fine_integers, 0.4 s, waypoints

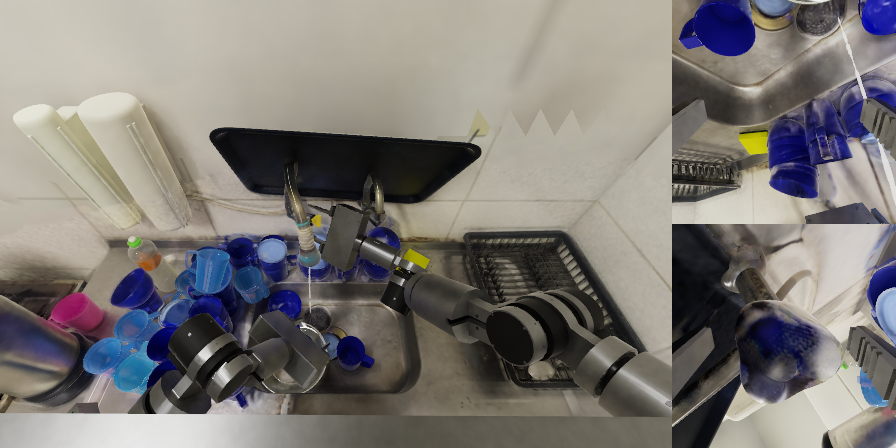R 591 68 365, 57 81 -10, -53 28 -80, 67. L 332 51 265, 51 -30 -81, 63 77 12, 78. Base. Camera 81 -2 930, 66 0 -75, 0 -100 0
59077,6770,36457,-13557,9789,196,6742,33154,5103,26525,8909,23498,-1343,7751,0,0,0

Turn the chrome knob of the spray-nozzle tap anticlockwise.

58998,6976,36219,-13548,9823,266,2974,33098,5133,27005,8902,23490,-1305,7768,-2,-3,-2
